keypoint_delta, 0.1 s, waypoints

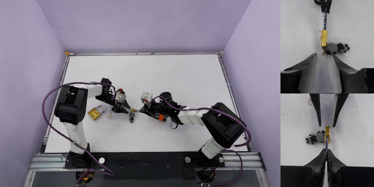R -8 867 410, -89 39 25, 26 -1 97, 4. L -87 901 431, 89 39 -23, -23 -4 -97, 27. Camera 953, -1 86 51, 100 2 0

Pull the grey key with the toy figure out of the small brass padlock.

R499500500502500504499500496 L504497501499501504499498495
